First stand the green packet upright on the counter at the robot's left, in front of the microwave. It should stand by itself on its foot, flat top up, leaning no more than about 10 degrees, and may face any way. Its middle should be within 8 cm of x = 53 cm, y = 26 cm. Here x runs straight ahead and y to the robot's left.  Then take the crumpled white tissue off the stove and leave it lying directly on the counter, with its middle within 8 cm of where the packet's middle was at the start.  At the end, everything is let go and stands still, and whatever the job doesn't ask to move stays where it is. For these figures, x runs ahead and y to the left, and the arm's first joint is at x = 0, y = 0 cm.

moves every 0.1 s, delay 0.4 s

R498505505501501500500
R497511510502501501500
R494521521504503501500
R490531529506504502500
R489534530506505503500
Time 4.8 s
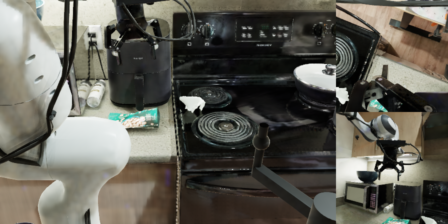C531 R481586461512596476409501459089e455506359

R488536531506506503500
R487536532506507503500
R487536534507507503500
R486537534507507503500
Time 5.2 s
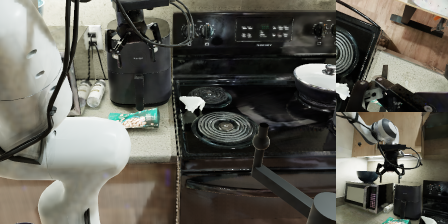C531 R480591466511597480408502460089e455506362

R486537534507507503500
R486537534507507503500
R487537535507507503500
R487537535507507503500
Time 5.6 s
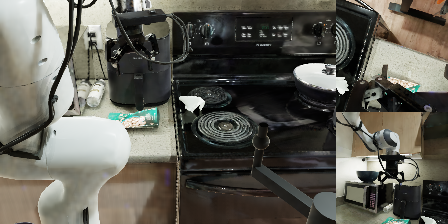C531 R477602476508599485407502464089e455506370

R487537535507507503500
R487538534507506503500
R487537534507506503500
R487537534506507503500
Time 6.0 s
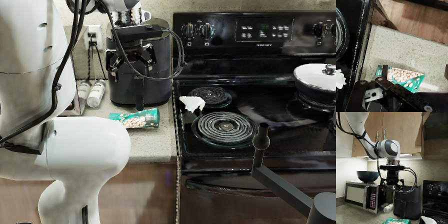C531 R473612486505600492405502469089e455506379

R491526525505506502500
R491523524504505502500
R492519524504505502500
R492517524504505502500
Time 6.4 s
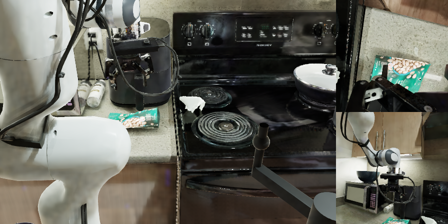C531 R470623496502600499403502474089e454507388

R492516522504504502500
R492515520503504502500
R493512517503503501500
R494509515503503501500
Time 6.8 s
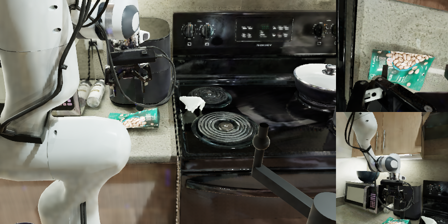C531 R468631501501600503403501478089e454509395

R494508513502503501500
R494507512502503502500
R495507512502503502500
R495508512502503501500
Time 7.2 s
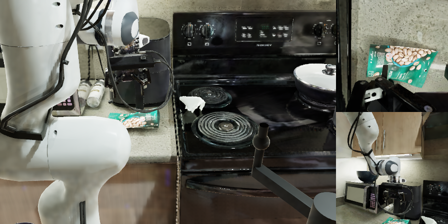C531 R467635506500600505402501480089e454511400

R495506510
R496504508
R496502506
R496501506
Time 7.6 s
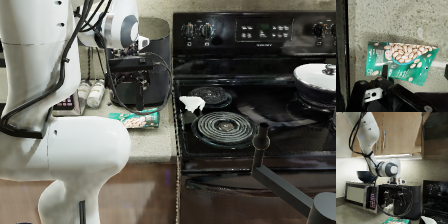C531 R467637508499600507402500481089e453512402

R496500505
R496501505
R497501504
R498501503
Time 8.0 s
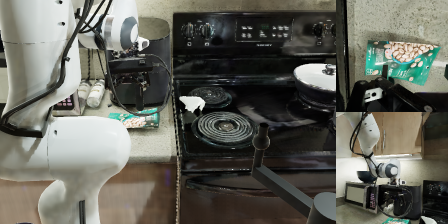C531 R466638509499600507402501481089e453512403

hold
hold
hold
hold
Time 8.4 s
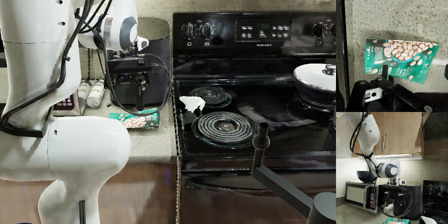C531 R465638510499600508402500483089e453512404

hold
R505502504503499502460
R509504509505499503460
R519509517509498505460
R529513523512497507460
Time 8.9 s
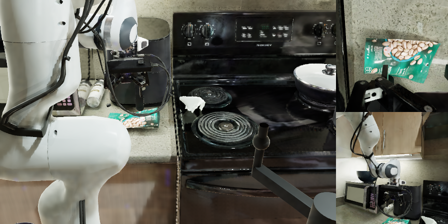C531 R465638510499600508401500483089e453513404

R536516527515496508460
R539517529516496508460
R538517532516495508460
R536516534517495508462
